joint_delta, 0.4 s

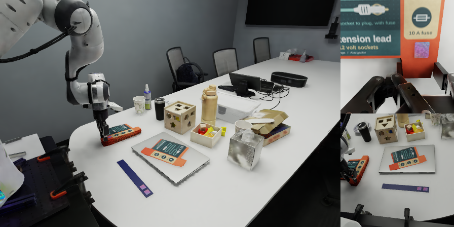R joints 5 51 23 -117 -48 150 -110, 425 276 43, -8 -10 -99, -8 -99 10, 49. Camera 123 -661 629, 57 69 -44, 77 -64 -2

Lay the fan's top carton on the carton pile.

R500501500500500501501515
